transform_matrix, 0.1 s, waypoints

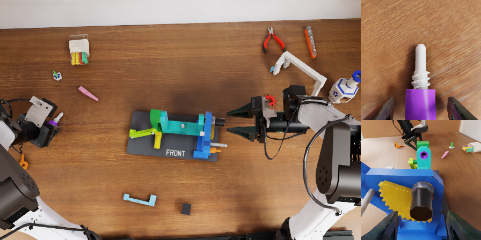R 322 -124 133, 11 98 -17, 99 -11 -4, 45. L 372 422 18, 44 -22 -87, -50 -87 -3, 49. Camera 33 35 906, 36 -2 -93, -4 -100 1
right matrix: 0.055 0.993 0.107 0.322 0.161 -0.115 0.980 -0.124 0.985 -0.036 -0.166 0.133; gripper: 0.045
left matrix: 0.745 -0.498 0.443 0.372 -0.448 -0.866 -0.221 0.422 0.494 -0.034 -0.869 0.018; gripper: 0.049

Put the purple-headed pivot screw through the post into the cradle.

right matrix: 0.059 0.992 0.109 0.322 0.161 -0.117 0.980 -0.124 0.985 -0.041 -0.166 0.133; gripper: 0.046
left matrix: 0.737 -0.505 0.448 0.372 -0.458 -0.862 -0.218 0.421 0.496 -0.044 -0.867 0.018; gripper: 0.010
